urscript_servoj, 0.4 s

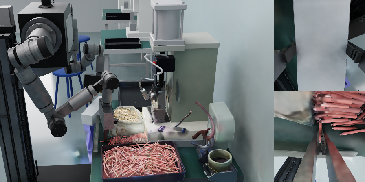R joints 109 -101 -105 -99 -6 124 6, 234 -180 13, -7 -2 -100, 15 -99 1, 3. L joints -91 -93 158 -122 -11 115 39, 192 101 35, -10 -23 -97, -92 38 0, 68. Camera 272 -1525 841, 7 91 -40, 100 -8 0
servoj([1.9045, -1.7604, -1.8348, -1.7211, -0.1050, 2.1607, 0.1094]) # right
rq_move(245) # right
servoj([-1.5941, -1.6311, 2.7585, -2.1303, -0.1964, 2.0082, 0.6773]) # left
rq_move(65) # left

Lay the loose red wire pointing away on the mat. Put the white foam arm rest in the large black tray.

rq_move(255) # right
servoj([-1.5941, -1.6321, 2.7585, -2.1295, -0.1964, 2.0082, 0.6781]) # left
rq_move(80) # left
